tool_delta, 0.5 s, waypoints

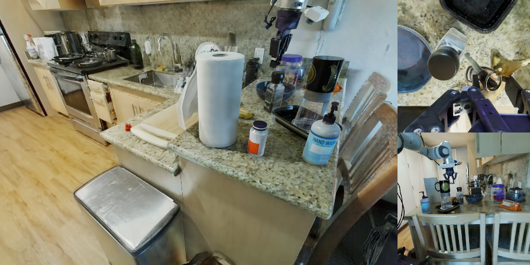R 277 160 732, -6 99 9, -62 4 -78, 37. Camera 383, -1 53 85, 100 2 0

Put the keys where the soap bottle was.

R583353479500500504463
